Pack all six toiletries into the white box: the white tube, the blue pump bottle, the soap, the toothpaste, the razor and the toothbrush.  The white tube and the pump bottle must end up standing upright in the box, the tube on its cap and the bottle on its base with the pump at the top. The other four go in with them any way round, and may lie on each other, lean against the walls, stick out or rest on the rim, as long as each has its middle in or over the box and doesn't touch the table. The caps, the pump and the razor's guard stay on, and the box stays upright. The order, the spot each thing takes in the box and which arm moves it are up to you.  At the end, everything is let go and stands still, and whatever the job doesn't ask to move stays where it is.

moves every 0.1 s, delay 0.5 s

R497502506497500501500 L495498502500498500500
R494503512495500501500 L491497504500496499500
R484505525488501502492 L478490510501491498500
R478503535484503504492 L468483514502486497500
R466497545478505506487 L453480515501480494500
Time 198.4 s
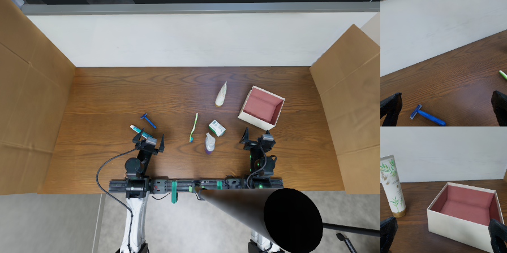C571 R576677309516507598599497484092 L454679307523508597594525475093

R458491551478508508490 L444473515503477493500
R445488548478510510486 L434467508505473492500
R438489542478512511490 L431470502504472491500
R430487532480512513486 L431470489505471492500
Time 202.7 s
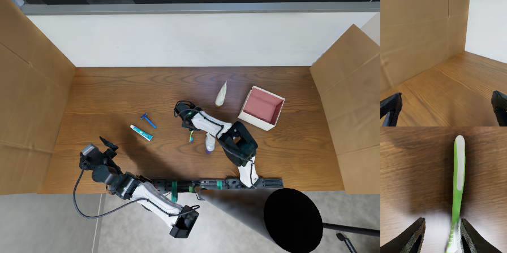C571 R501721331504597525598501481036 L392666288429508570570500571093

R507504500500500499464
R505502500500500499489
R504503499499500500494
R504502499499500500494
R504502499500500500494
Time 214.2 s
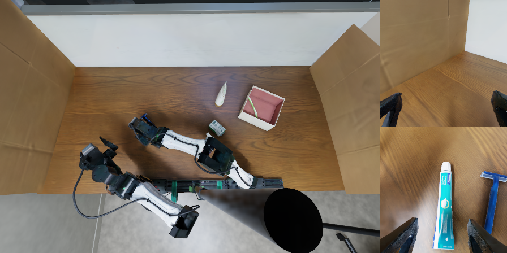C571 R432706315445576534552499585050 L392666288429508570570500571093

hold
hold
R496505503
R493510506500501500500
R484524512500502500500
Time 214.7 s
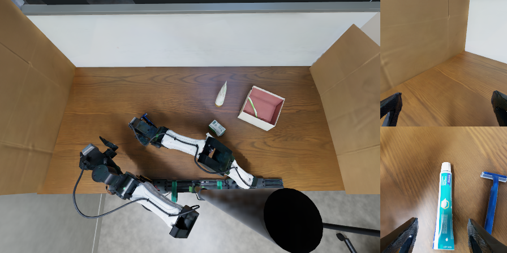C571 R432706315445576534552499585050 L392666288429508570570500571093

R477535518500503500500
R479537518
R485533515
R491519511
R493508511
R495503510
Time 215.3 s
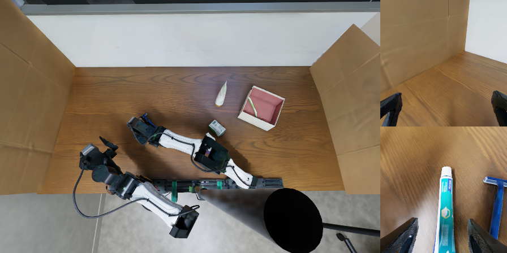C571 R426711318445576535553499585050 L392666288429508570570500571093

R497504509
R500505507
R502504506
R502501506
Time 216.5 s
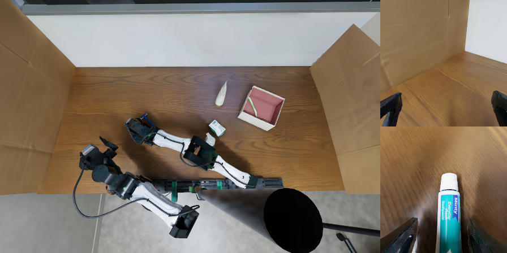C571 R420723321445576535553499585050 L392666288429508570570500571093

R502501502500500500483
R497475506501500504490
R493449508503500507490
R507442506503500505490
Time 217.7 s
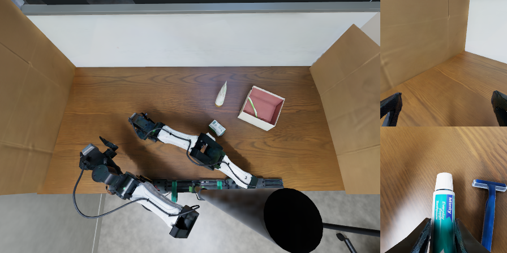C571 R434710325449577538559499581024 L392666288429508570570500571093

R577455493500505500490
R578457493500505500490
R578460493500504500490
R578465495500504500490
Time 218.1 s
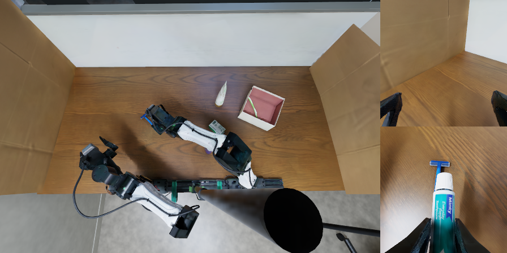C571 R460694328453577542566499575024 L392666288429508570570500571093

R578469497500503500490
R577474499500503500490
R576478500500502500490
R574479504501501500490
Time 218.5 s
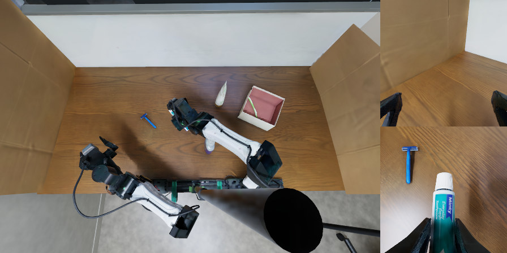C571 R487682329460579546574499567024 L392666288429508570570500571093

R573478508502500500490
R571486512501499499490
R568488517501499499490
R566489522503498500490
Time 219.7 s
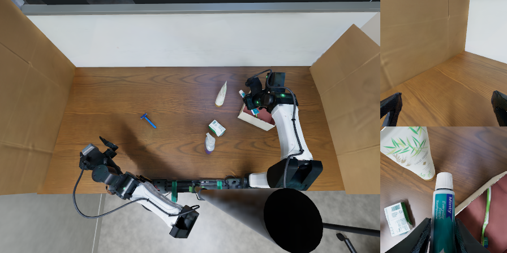C571 R572674349481585549593499537024 L392666288429508570570500571093

R522522514499499501490
R504508508501497501490
R497496507503496500490
R494489506504495500490
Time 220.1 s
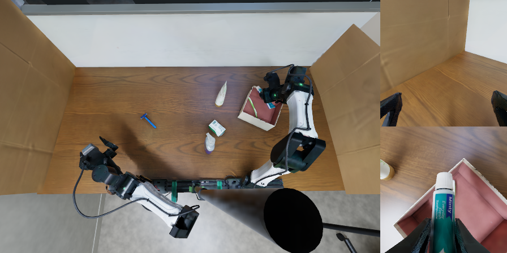C571 R596683360486587546595500530024 L392666288429508570570500571093

R494488505505496500490
R494490504504496500490
R494491503503496501490
R493492502503496501490
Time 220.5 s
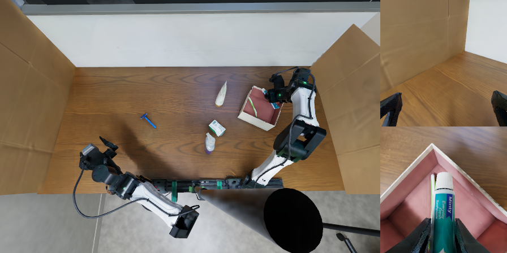C571 R603691362486589542596502527024 L392666288429508570570500571093

R494492502503497501490
R496494501
R498494500
R499495500
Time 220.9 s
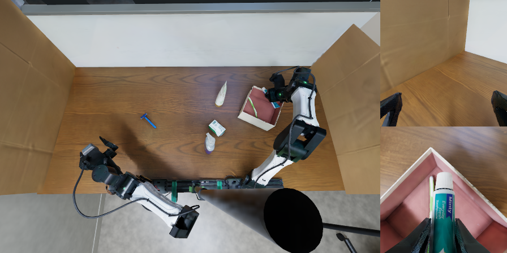C571 R603691363486589544596501529024 L392666288429508570570500571093

R500495500
R500495500
R500495500
R500496500
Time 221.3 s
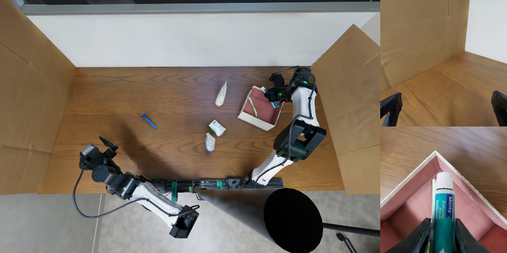C571 R602690363484588545595502531024 L392666288429508570570500571093

R500496500
R500497500
hold
hold
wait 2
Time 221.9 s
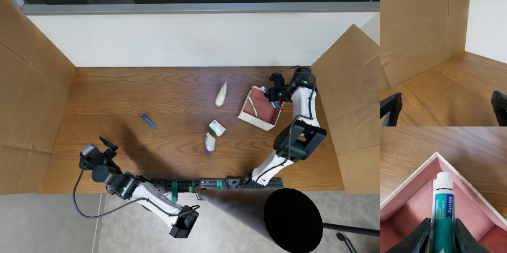C571 R602689363484588545595502531024 L392666288429508570570500571093

R501508498
R501514496
R500534492
R498553489496501501490
R497567488494501502490
R497572487493501502490
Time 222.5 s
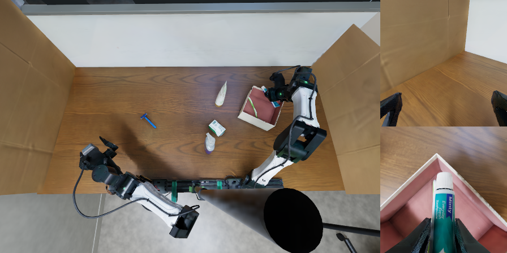C571 R602688364484587547595501531024 L392666288429508570570500571093

R497568488493501503490
R497567487491501503490
R496559486490500504490
R496549486491500503490
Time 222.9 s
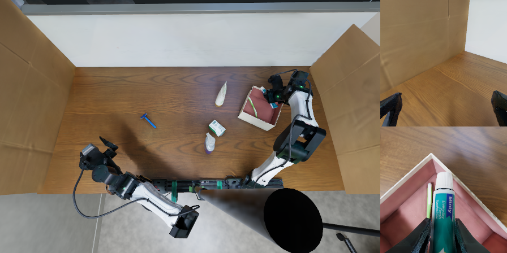C571 R602697364486585551595497531024 L392666288429508570570500571093

R497539487492500503490
R497534487492501503490
R497532488492501503490
R497532488492501503490
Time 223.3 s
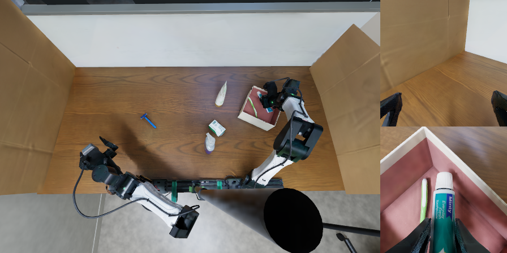C571 R602709365486584552595497531024 L392666288429508570570500571093

R497532488492500503490
R497532487492500503490
R497527488493500502514
R499515493496501501512
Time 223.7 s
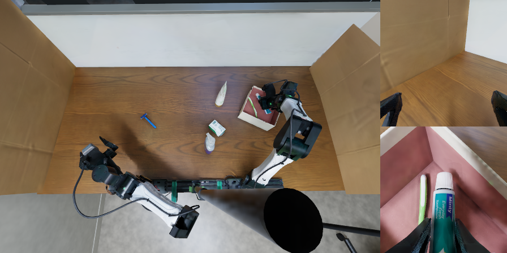C571 R602710365486584552595497531024 L392666288429508570570500571093

R501504498499501500509
R502501499
R504483504502500498500
R506466510505500497500
R506444510505500497500
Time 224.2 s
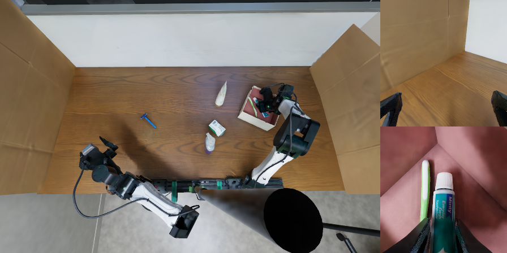C571 R601718361484587546595502531036 L392666288429508570570500571093

R507421513507500496500
R499411507509499496500
R491411501510498495500
R469429483506493496510
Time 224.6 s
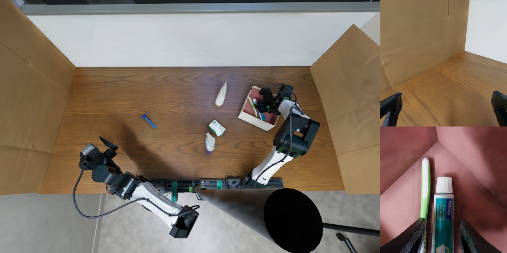C571 R601719360483588544595503531036 L392666288429508570570500571093

R452445470503489497510
R435462461502484497514
R429476455501483497510
R429487453500483497513
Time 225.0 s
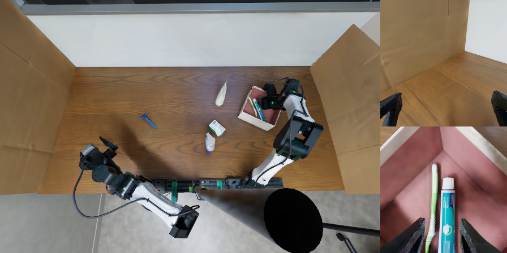C571 R600702359483589543595504531036 L392666288429508570570500571093

R430493452499484497509
R432501453499485497513
R433507454498486497509
R436516459498487497513
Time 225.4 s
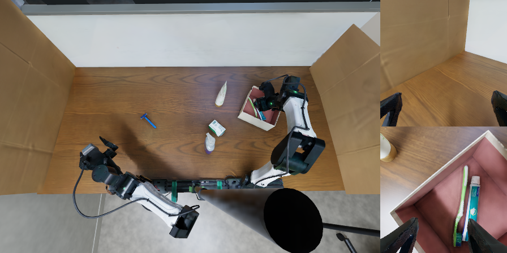C571 R583690347479589540590502543054 L392666288429508570570500571093

R438522464498488497509
R456524476499492498508
R472523486499496498500
R489511496
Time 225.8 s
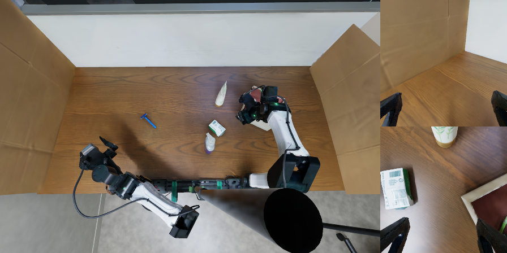C571 R559692330474591531579502561071 L392666288429508570570500571093

R495504497
R498500499
R497499499
R497499499
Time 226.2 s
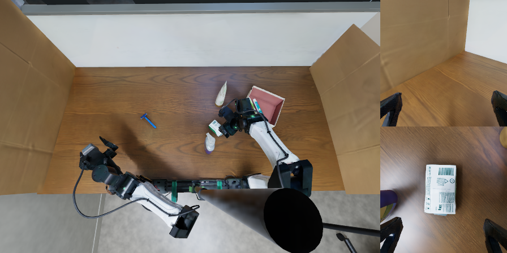C571 R542702321472593526569501572083 L392666288429508570570500571093

R497499499
R497499499
R498499499
hold
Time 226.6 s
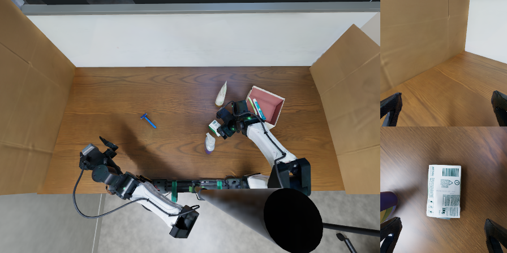C571 R542703321473593525570500572084 L392666288429508570570500571093

hold
hold
R498505503
R496511505
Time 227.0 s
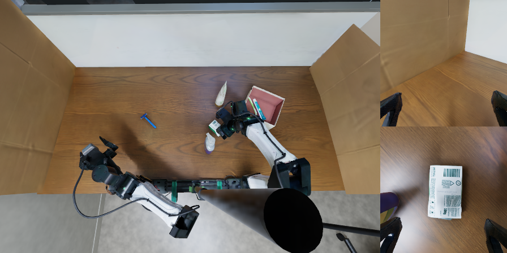C571 R541703321473593525570501572084 L392666288429508570570500571093

R493528509499501500500
R491544511498502500500
R492547507496502499500
R494541501495502499500
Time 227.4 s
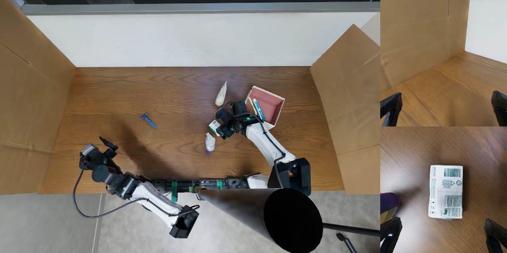C571 R541703321473593526570500571084 L392666288429508570570500571093

R496526501497501499500
R498517501
R499511500
R500510500
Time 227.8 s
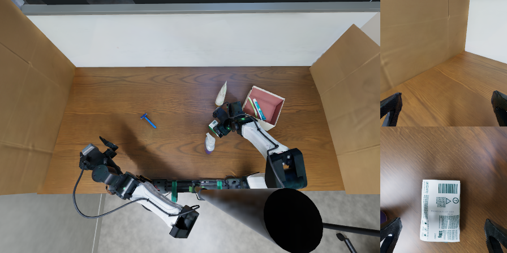C571 R537714326472592528570499571084 L392666288429508570570500571093

R500508499
R500507498
R500505498
R501505498
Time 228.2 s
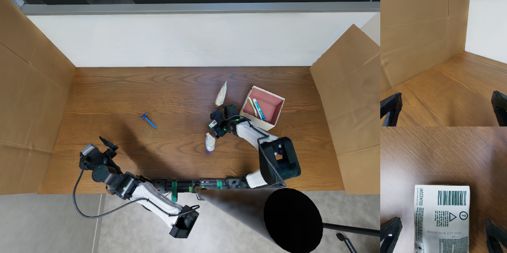C571 R536720327473592528571500570084 L392666288429508570570500571093

R501504499
R501504499
R501503499499500500460
R500502500499500500460
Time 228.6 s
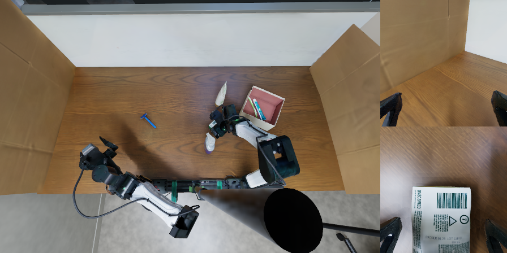C571 R536721327473592527571500570084 L392666288429508570570500571093

R500501500500500500475
R501501500500500500485
R501501500500500500485
R500501500500500500485
R498483508503500501490
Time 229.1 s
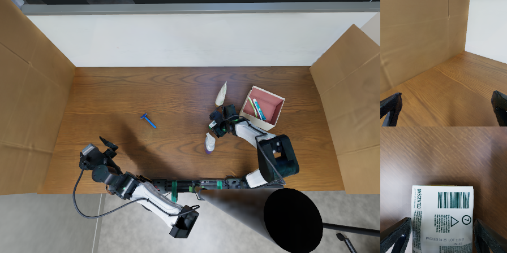C571 R536722326473593526571500570053 L392666288429508570570500571093

R495464516507500502490
R501443518508501502490
R506423522510503503490
R522410531512507503490
R538409537512511503490
R554425540510512502490
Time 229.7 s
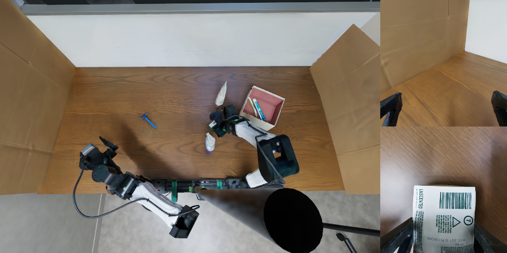C571 R536721326474593524571501570053 L392666288429508570570500571093

R561440540508512502490
R567455540508511501490
R570468540506510501490
R571483537504509501490
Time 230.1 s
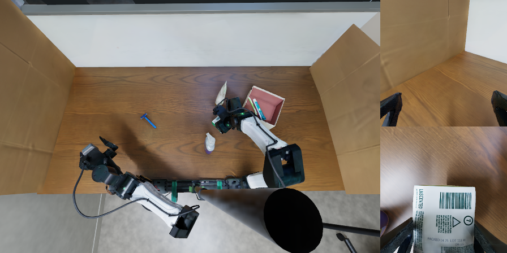C571 R543703329477594526577501564053 L392666288429508570570500571093

R571490537504509501490
R570494535504508501490
R569494533503509501490
R554489526503506501490
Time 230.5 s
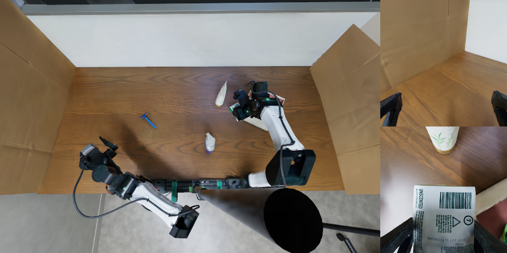C571 R566690341482593532588500548053 L392666288429508570570500571093

R539484521503504500490
R519481514504501500490
R509481512506499500490
R504483507505498500490
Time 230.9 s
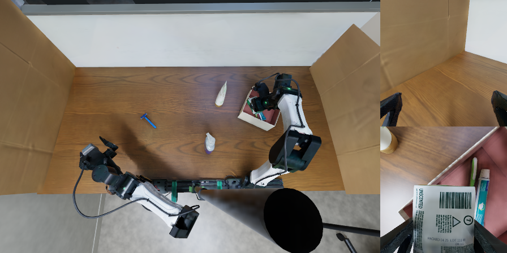C571 R591694351487594532594502535053 L392666288429508570570500571093

R504483506505498500490
R504483507505499500490
R504483507505499500490
R503487505504499500490
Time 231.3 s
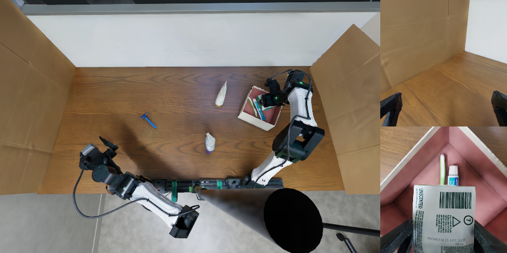C571 R599694355488594531595502530053 L392666288429508570570500571093

R501492502
R500495501
R500496501
R500497501
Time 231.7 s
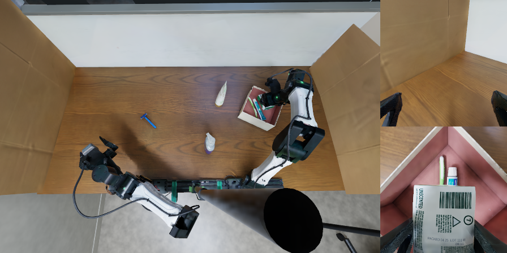C571 R600692356488594533595502530053 L392666288429508570570500571093

hold
hold
hold
hold
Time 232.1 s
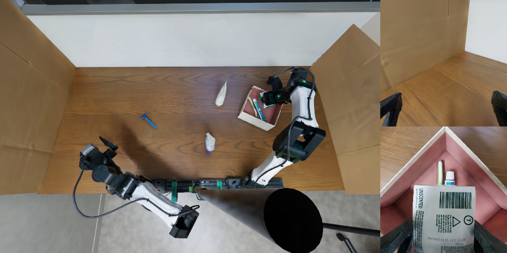C571 R600690357487593535595501531053 L392666288429508570570500571093

R501508500
R502517500
R501539498
R499563492497501501490
R496568487494501502490
R496563487493501503490
R496550488493500503490
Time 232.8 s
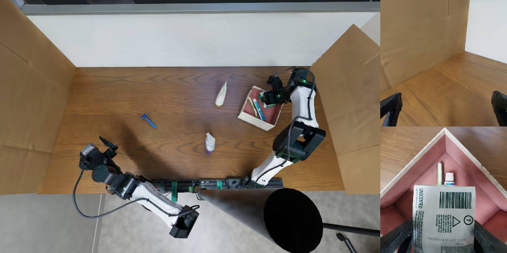C571 R601690359488592538595499531053 L392666288429508570570500571093

R496539488494500502490
R496527489495500502490
R497520490496500501490
R497519490496500501490
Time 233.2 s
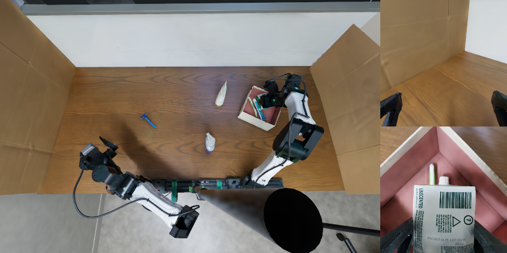C571 R602705359489591540595498531053 L392666288429508570570500571093

R497519490496500501490
R496519489495500502490
R496518489495500502490
R497515491496500501519
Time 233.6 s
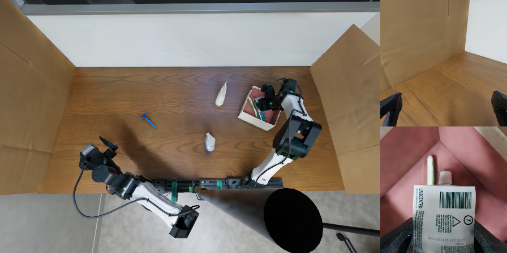C571 R602710359489592538595499531053 L392666288429508570570500571093

R498510494497500501519
R500505498499501500514
R500504499
R502486504502500499500
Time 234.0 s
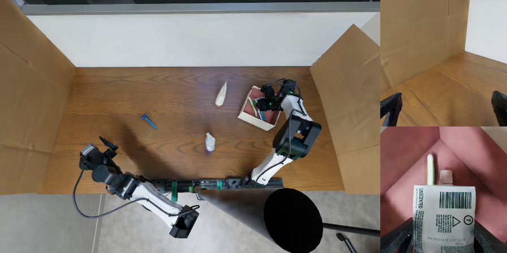C571 R601712358488592537595500531053 L392666288429508570570500571093

R504467508504500498500
R503446508505500498500
R503426512508500497500
R482425506508500497500
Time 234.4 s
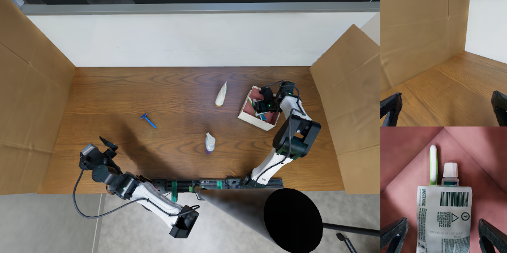C571 R601714357488593536595501531071 L392666288429508570570500571093

R461429499508499497500
R436439495509497499500
R420450493509495500500
R414465487507495501493
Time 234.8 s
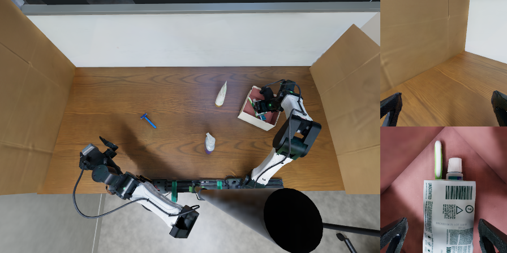C571 R600708355486594531595504531071 L392666288429508570570500571093

R416474487507496502493
R417480486507497502493
R417483485507498503500
R417487484507498503495
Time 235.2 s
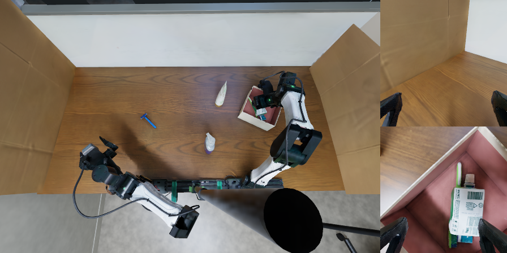C571 R583692353484592536593501537071 L392666288429508570570500571093

R418491484506499503500
R420499484505499503495
R421505485504500503500
R420504487505500503495
